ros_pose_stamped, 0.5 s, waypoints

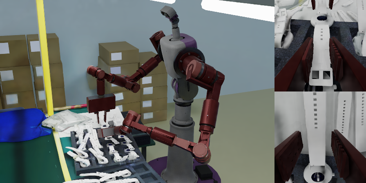R 513 15 51, 1 -8 -100, -98 -20 0, 34. L 488 152 46, 19 -87 -45, -98 -21 -2, 19. Base. Camera 642 1736 861, -19 -92 -34, -98 20 0
right_pose: {position: {x: 0.5131, y: 0.0149, z: 0.0510}, orientation: {x: 0.773, y: -0.633, z: 0.030, w: 0.027}}
right_gripper: {position: 0.0344}
left_pose: {position: {x: 0.4884, y: 0.1522, z: 0.0457}, orientation: {x: 0.658, y: -0.539, z: 0.414, w: 0.325}}
left_gripper: {position: 0.0186}
base: {forward: 0.0000, left: 0.0000, turn_left: 0.000}

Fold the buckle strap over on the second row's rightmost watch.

right_pose: {position: {x: 0.5146, y: -0.0009, z: 0.0743}, orientation: {x: 0.772, y: -0.635, z: 0.023, w: 0.025}}
right_gripper: {position: 0.0464}
left_pose: {position: {x: 0.4871, y: 0.1522, z: 0.0485}, orientation: {x: 0.673, y: -0.548, z: 0.389, w: 0.310}}
left_gripper: {position: 0.0000}
base: {forward: 0.0000, left: 0.0000, turn_left: 0.001}
